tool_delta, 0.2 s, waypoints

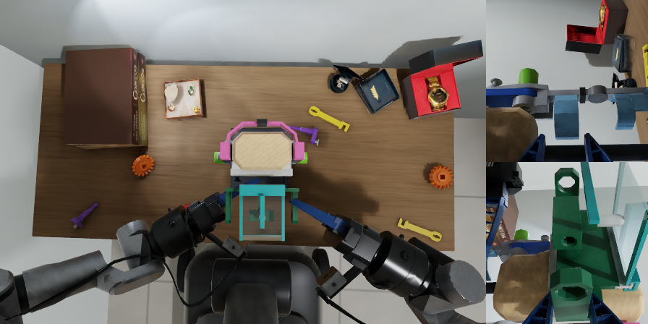R 75 588 -35, -86 0 51, 0 -100 1, 24. L -3 701 2, 86 -1 51, 0 100 1, 27. Camera 858, -4 100 6, 100 4 0

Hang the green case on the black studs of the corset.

R497500502500500500486 L500500500500500500499
